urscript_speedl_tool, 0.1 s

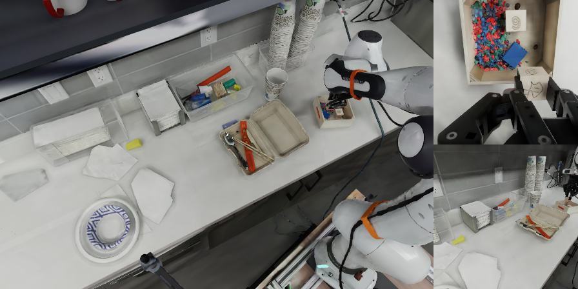R 461 994 695, 1 100 -1, 6 -1 -100, 30. Camera 1119, 1 89 46, 100 -1 0

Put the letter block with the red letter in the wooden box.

speedl(in_tool([0.028, -0.010, 0.002, 0.05, 0.01, 0.01]), a=5)
rq_move(255)
